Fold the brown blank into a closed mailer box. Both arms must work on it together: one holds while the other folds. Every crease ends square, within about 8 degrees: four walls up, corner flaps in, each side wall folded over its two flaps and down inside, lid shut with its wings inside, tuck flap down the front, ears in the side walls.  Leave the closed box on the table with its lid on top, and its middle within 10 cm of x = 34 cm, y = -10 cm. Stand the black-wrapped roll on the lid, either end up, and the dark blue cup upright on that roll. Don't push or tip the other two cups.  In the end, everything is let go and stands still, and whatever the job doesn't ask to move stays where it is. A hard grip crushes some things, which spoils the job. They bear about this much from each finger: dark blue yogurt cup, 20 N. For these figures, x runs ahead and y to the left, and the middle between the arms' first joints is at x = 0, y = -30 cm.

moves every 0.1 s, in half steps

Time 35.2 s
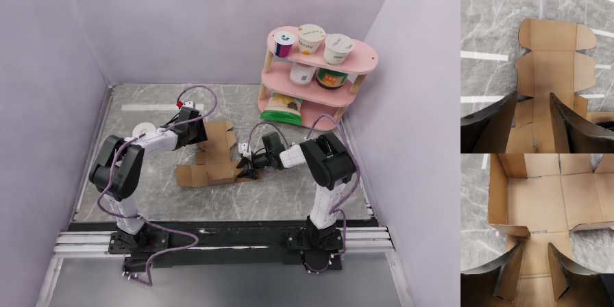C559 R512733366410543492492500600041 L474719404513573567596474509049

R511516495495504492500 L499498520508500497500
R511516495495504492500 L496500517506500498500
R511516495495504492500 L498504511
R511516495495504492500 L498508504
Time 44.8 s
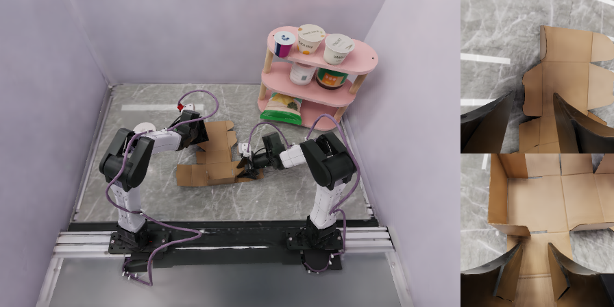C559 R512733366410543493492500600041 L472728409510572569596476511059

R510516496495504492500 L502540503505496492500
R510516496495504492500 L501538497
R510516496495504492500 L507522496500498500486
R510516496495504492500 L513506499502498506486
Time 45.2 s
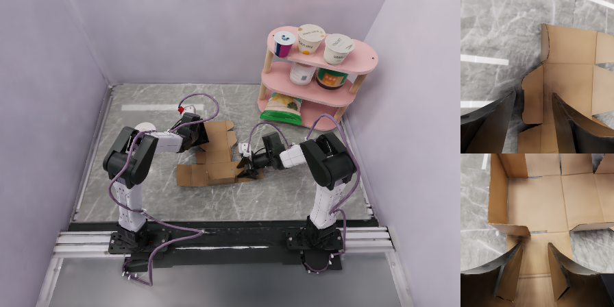C559 R512733366410543493492500600041 L473732410511571569596475511051

R510516496495504492500 L518500498498498523479
R510516496495504492500 L520492501498496537488
R508516495495504492500 L524488504496496550477
R510516496495504492500 L517494496495496555484
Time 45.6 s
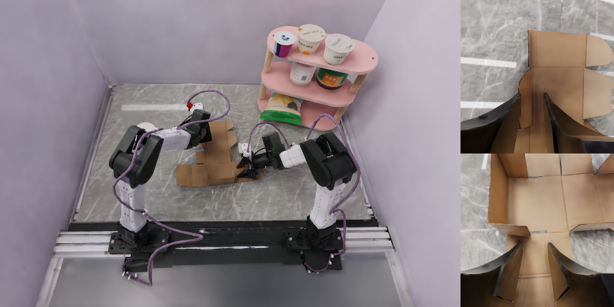C559 R512733366410543492492500600041 L479728412503571570599486510026

R508516495496504493500 L497516488492494558481
R508516495495504492500 L482532479490494559491
R508516495495504492500 L472534478491494549481
R510516496495504492500 L471526481493494538487
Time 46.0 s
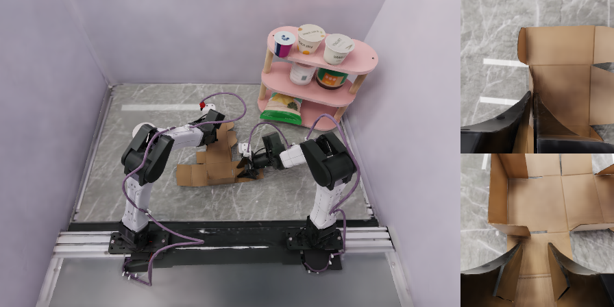C559 R512733366410543493492500600041 L480731411487572569599508510004

R510516496495504492500 L477514486496496524493
R508516495496504493500 L487514487497496514500
R508516495495504492500 L485514488496496512500
R508516495495504492500 L485514488496498512500
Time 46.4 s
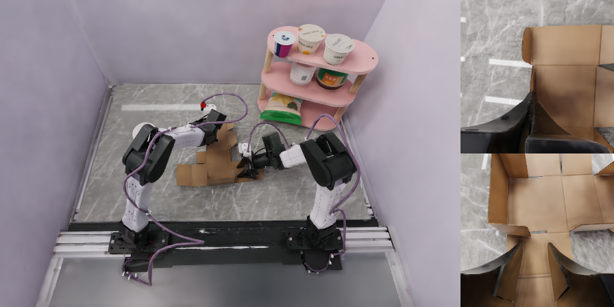C559 R512733366410543493492500600041 L479731411484571569599512511001

R508516495496504493500 L486514490496498512514
R510516496496504493500 L486514490496498509506
R508516495496504493500 L488514489495498508500
R508516495495504492500 L498504497
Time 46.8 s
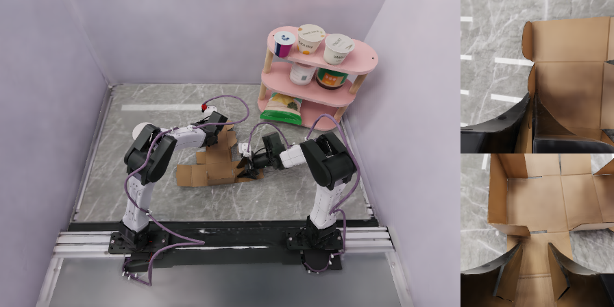C559 R512733366410543493492500600041 L478732410480571567598516511005

R508516495495504492500
R508516495495504492500 L496500500
R508516495495504492500
R508516495495504492500
R508516495495504492500 L497500499500500500516
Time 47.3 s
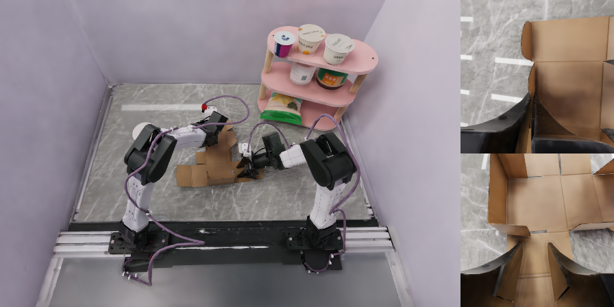C559 R512733366410543493492500600041 L478732410480571567598517511006

R508516495495504492500 L497500499500500500516
R508516495495504492500 L500500500501500497513
R508516495495504492500
R508516495495504492500 L504500502
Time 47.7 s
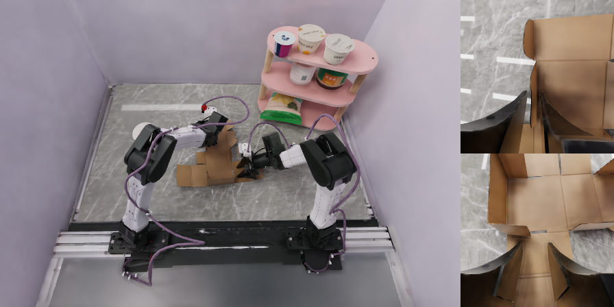C559 R512733366410543493492500600041 L477733409479572567598518511021

R508516495495504492500 L506498501
R508516495495504492500 L507496503
R508516495495504492500 L508494505502502496505
R508516495495504492500 L509494506502500496505
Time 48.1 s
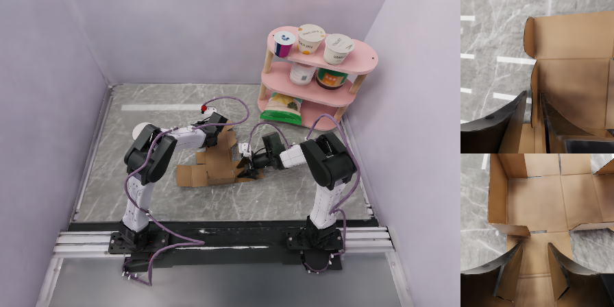C559 R512733366410543493492500600041 L477733409479572566598518511023

R508516495495504492500 L508494505
R508516495495504492500 L508494505
R508516495495504492500 L505494504
R508516495495504492500 L505494504
R508516495495504492500 L508472505
R508516495495504492500 L510452505
R508516495495504492500 L513422509
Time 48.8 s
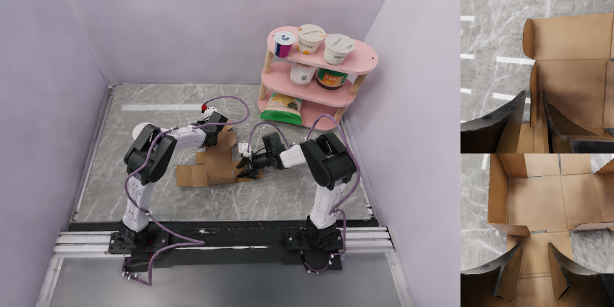C559 R512733366410543493492500600041 L478732410479572566598518511025

R508516495495504492500 L513396509
R508516495495504492500 L507410503
R508516495495504492500 L502432496
R508516495495504492500 L498462489
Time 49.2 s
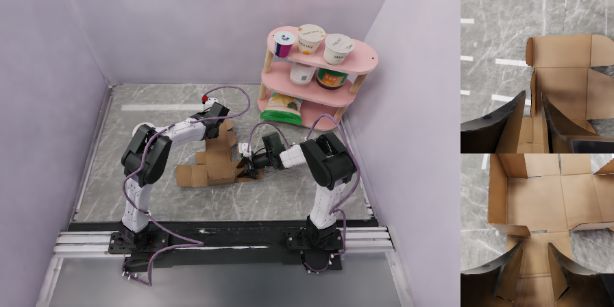C559 R512733366410543493492500600041 L479722412480571568598517511025

R508516495495504492500 L498480489
R508516495495504492500 L500480493
R508516495495504492500 L501478494
R508516495495504492500 L503478498
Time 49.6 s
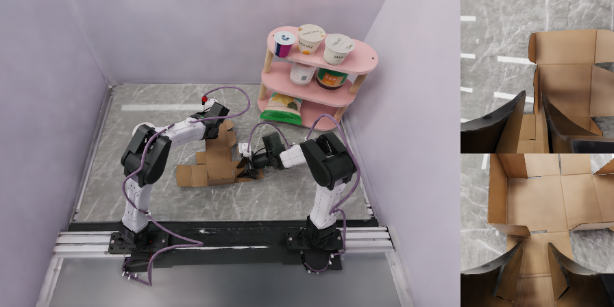C559 R512733366410543493492500600041 L478723410479572566598518511025

R508516495495504492500 L504478500
R508516495495504492500 L506480501
R508516495495504492500 L504488502
R508516495495504492500 L501496502
